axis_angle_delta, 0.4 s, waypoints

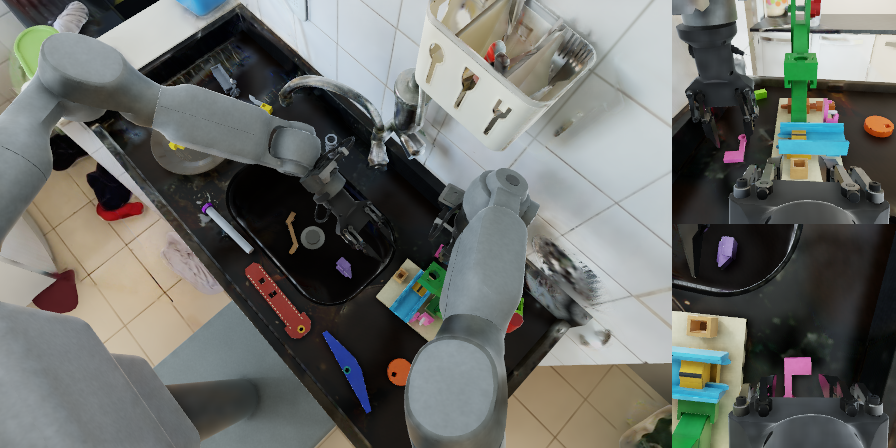R 654 -144 192, 0 0 -100, 97 23 0, 51. L 530 -56 258, 10 -87 -49, -99 -12 0, 42. Camera 293 -157 1080, 23 25 -94, 73 -68 0

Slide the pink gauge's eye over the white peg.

right position: -0.1 0.6 -1.2; rotation: 0.75 -0.62 -0.24 0.2; gripper: 5.1
left position: 0.0 0.0 0.0; rotation: -0.44 0.02 -0.90 0.1; gripper: 4.2
